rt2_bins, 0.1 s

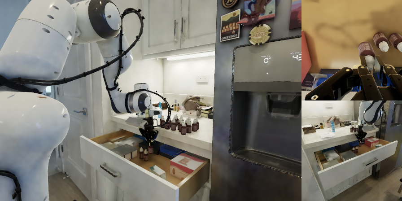R 629 -51 -70, 18 -8 -98, 38 93 0, 19. Camera -183 -369 278, 93 36 -12, 36 -93 0

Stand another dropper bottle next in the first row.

0 128 128 122 128 128 127 255
